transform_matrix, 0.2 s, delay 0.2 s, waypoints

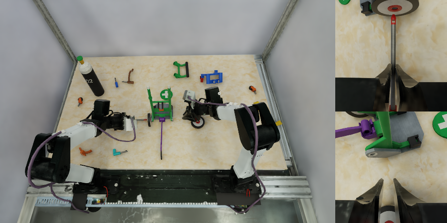R 327 -91 43, 19 86 -47, 97 -25 -8, 16. L 303 179 45, 38 -67 -63, -86 -2 -50, 8. Camera -158 -46 946, 49 4 -87, 1 -100 -4
right matrix: 0.183 0.965 0.186 0.327 0.440 -0.250 0.862 -0.091 0.879 -0.076 -0.471 0.043; gripper: 0.016
left matrix: -0.326 -0.865 0.383 0.303 -0.738 -0.021 -0.675 0.179 0.592 -0.502 -0.631 0.045; gripper: 0.008

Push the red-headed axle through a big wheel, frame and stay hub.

right matrix: 0.044 0.998 0.042 0.316 0.382 -0.056 0.922 -0.070 0.923 -0.024 -0.384 0.049; gripper: 0.015
left matrix: -0.319 -0.870 0.375 0.303 -0.736 -0.021 -0.676 0.179 0.596 -0.492 -0.634 0.045; gripper: 0.000
